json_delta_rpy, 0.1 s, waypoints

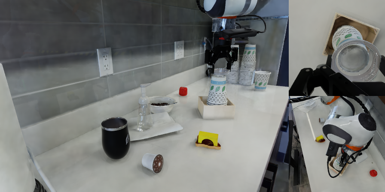R 518 -231 198, -1 -2 -100, 41 91 -3, 78. Camera 67 528 368, 76 -57 -31, -61 -79 -4

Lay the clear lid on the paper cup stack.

{"arm": {"position": {"x": 9.0, "y": -1.7, "z": -0.4}, "rotation": {"roll": 1.2, "pitch": -0.7, "yaw": 0.2}, "grip": 0.42}}
